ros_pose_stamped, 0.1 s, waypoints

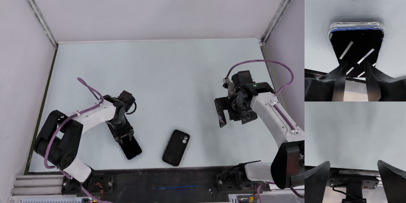R 218 -279 112, 18 3 -98, 15 -99 0, 88. L 181 163 28, -2 0 -100, 47 -88 -1, 31. Camera -158 31 972, 48 1 -87, -1 -100 -2
right_pose: {position: {x: 0.2184, y: -0.2788, z: 0.1122}, orientation: {x: -0.993, y: -0.076, z: -0.092, w: 0.008}}
right_gripper: {position: 0.0884}
left_pose: {position: {x: 0.1809, y: 0.1635, z: 0.0279}, orientation: {x: -0.970, y: -0.244, z: 0.007, w: 0.002}}
left_gripper: {position: 0.0309}

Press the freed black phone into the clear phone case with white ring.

right_pose: {position: {x: 0.2193, y: -0.2788, z: 0.1130}, orientation: {x: -0.993, y: -0.077, z: -0.089, w: 0.007}}
left_pose: {position: {x: 0.1809, y: 0.1644, z: 0.0142}, orientation: {x: -0.968, y: -0.252, z: 0.004, w: -0.002}}
left_gripper: {position: 0.0295}
